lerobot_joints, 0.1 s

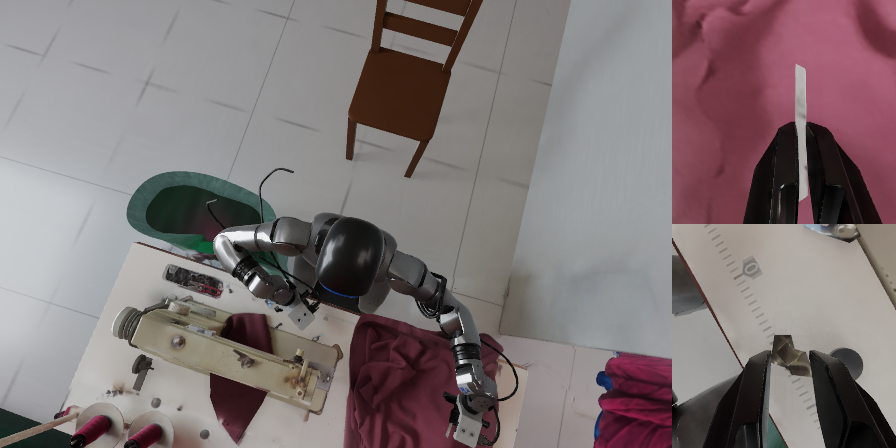R joints -28 -57 30 -49 80 73 -18, 149 -77 31, 16 44 -89, 86 -49 -9, 21. L joints -28 63 20 15 0 66 -58, 298 374 84, 59 -6 -81, -11 -99 -1, 5. Camera 146 16 1201, -22 -7 -97, -30 95 0
{"right_j1.pos": -27.6, "right_j2.pos": -57.1, "right_j3.pos": 30.0, "right_j4.pos": -48.7, "right_j5.pos": 79.9, "right_j6.pos": 72.9, "right_j7.pos": -17.6, "right_grip.pos": 26, "left_j1.pos": -28.2, "left_j2.pos": 63.4, "left_j3.pos": 20.1, "left_j4.pos": 14.7, "left_j5.pos": 0.4, "left_j6.pos": 65.8, "left_j7.pos": -57.7, "left_grip.pos": 6}

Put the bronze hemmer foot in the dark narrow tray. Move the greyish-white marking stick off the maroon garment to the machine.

{"right_j1.pos": -6.0, "right_j2.pos": -75.4, "right_j3.pos": 15.1, "right_j4.pos": -48.1, "right_j5.pos": 65.9, "right_j6.pos": 53.0, "right_j7.pos": 6.0, "right_grip.pos": 0, "left_j1.pos": -15.4, "left_j2.pos": 62.1, "left_j3.pos": 24.1, "left_j4.pos": -9.7, "left_j5.pos": -3.5, "left_j6.pos": 70.7, "left_j7.pos": -63.7, "left_grip.pos": 0}
